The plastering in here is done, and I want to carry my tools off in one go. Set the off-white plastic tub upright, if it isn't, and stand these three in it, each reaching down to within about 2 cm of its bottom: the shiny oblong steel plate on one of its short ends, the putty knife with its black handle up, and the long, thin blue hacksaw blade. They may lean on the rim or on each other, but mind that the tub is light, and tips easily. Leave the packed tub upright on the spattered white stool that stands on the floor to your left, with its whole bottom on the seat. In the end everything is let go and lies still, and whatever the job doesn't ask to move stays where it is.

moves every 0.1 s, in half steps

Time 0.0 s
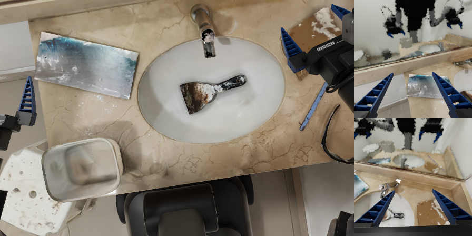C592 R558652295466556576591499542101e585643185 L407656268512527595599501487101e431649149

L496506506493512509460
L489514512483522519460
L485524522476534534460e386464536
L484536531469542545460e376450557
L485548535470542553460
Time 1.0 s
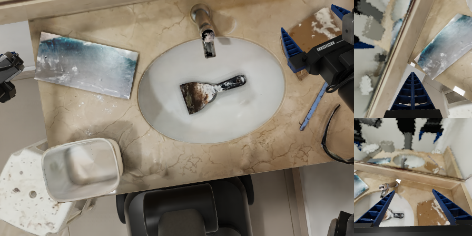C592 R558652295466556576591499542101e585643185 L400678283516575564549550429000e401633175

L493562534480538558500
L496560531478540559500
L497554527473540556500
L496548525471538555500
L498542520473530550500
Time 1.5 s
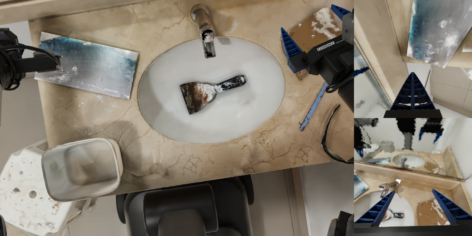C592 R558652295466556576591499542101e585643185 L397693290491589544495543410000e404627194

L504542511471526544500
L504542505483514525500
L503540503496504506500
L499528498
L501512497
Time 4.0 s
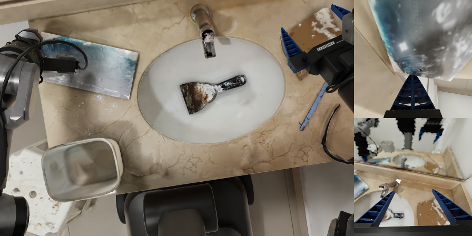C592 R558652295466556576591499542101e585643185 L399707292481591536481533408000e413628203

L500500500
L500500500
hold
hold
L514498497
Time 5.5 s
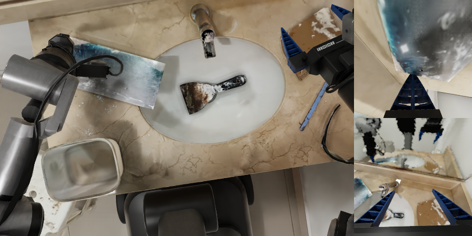C592 R558652295466556576591499542101e585643185 L418706288481591537480533408000e417633200

L491468499e476482504
L496454499e472478506
L497466503
L498488501
hold
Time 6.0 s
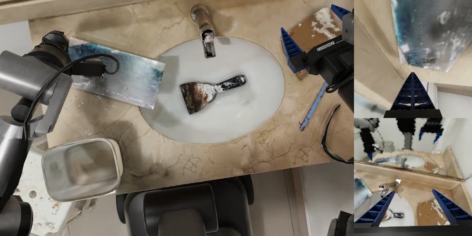C592 R558652295466556576591499542101e585643185 L417700288481591537480533408000e413630201

hold
hold
hold
hold
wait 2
L493490481505516496540
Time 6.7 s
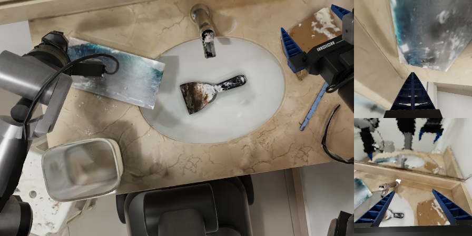C592 R558652295466556576591499542101e585643185 L417700287482591537478533408005e411629199

L486482460510534492540
L476472420507548491529
L483460392504558492509
L487452379497556497500
L492450377489552500500
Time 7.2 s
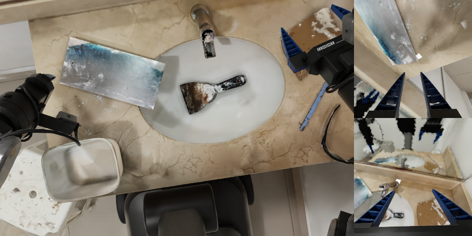C592 R558652295466556576591499542101e585643185 L415690263507592540441536427040e390620174

L496444381486550503500
L496444382485548505500
L498444382484546508500
L498446382482546509500
L500446381479546512500
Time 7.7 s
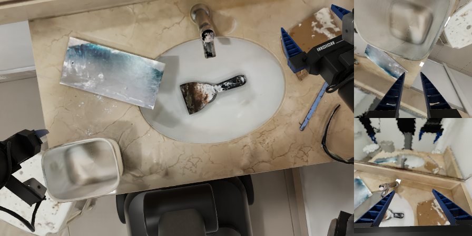C592 R558652295466556576591499542101e585643185 L415676232515597519413522456040e379595160

L502446380478546514500
L505464396480540516500
L505482413483534517500
L506512451490520508500
L504536488496506501500
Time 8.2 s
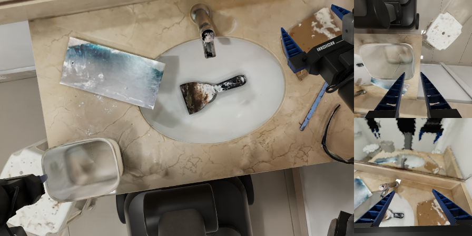C592 R558652295466556576591499542101e585643185 L416672212507600502402508480040e377580158

L502528499
L503508503e499502504
hold
L501500504
L501500504
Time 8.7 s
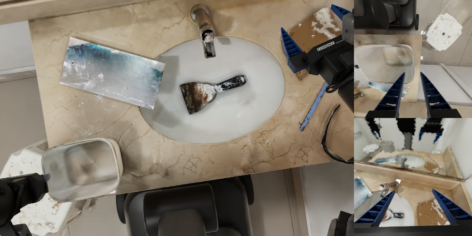C592 R558652295466556576591499542101e585643185 L417674211507600501402507480040e377583158

L501500504
L502500506
hold
hold
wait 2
L502522495
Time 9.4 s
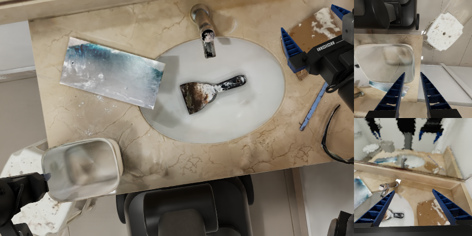C592 R558652295466556576591499542101e585643185 L417675212507600501402508480040e377584158

L505546490501502502500
L507558489
L506560494
L502536495498500501460
L500510494498500501460e501502502
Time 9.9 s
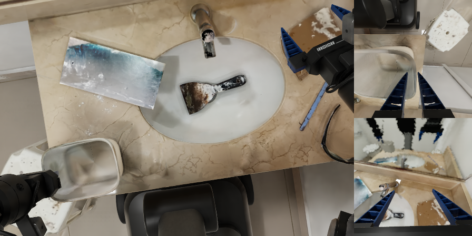C592 R558652295466556576591499542101e585643185 L418686211507600502402508480015e378594157

L497500497498500501475e499490503
L499500498500500500495
hold
hold
hold
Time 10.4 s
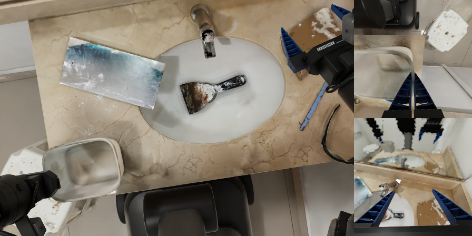C592 R558652295466556576591499542101e585643185 L418686210507600502402507480004e378593158

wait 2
L500490500
L500482500
L501466502
L501456502
L501460504
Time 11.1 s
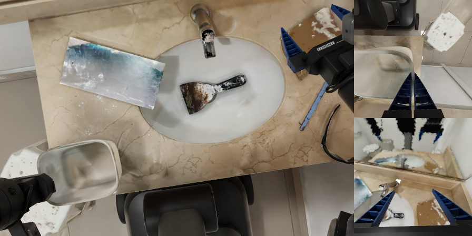C592 R558652295466556576591499542101e585643185 L418679210507600501402507480004e377587158

L501468504
L501482502e499472504
L501494502e499484504
hold
hold
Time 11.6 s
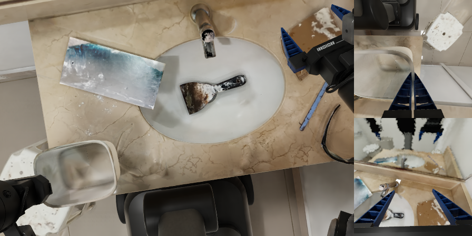C592 R558652295466556576591499542101e585643185 L417676210507600501402507480004e377583159

hold
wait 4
L516508522500502489497
L530518542498504477497
L558516562501508474497
L580508569505514477497
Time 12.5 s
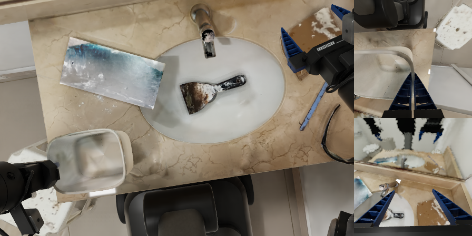C592 R558652295466556576591499542101e585643185 L427679220522598502403522486004e378593164

L586488550504524501497
L573474527504532524497
L549492512502528525497e521516590
L522518503498516520497e516502564
L501532497498506511497
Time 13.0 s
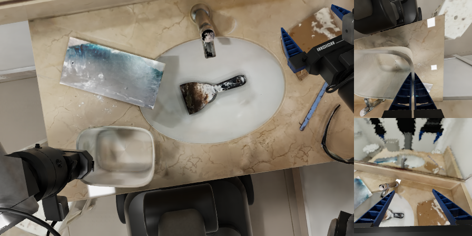C592 R558652295466556576591499542101e585643185 L440679225509600500400509503004e383603182

L499534498
L497522499
L501510497e498488505
Le498486505
hold
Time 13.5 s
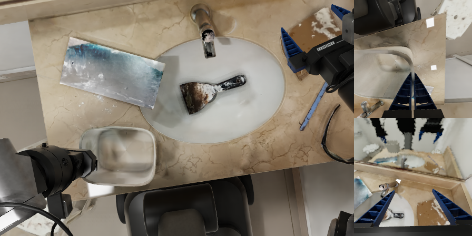C592 R558652295466556576591499542101e585643185 L440683224508600500400508504004e384604183

hold
hold
L496504501
L496508501
L497510499
L499512498e496474512
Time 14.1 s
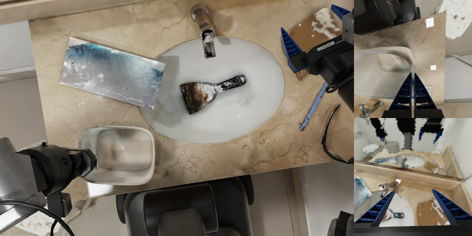C592 R558652295466556576591499542101e585643185 L439684224508600500400508504004e384604183

L499512498e495468515
L494508502
L498508501
L500508500
L502510499e500486511
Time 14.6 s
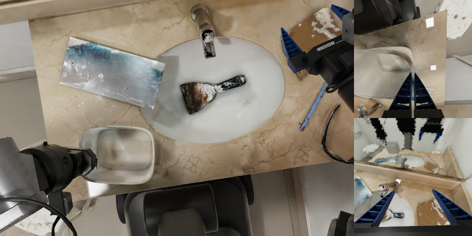C592 R558652295466556576591499542101e585643185 L439686225508600500400508504004e383600185

L502510499e500484513
L500500500
L500500500
L499500498
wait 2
L499502498
L499502498500500500527
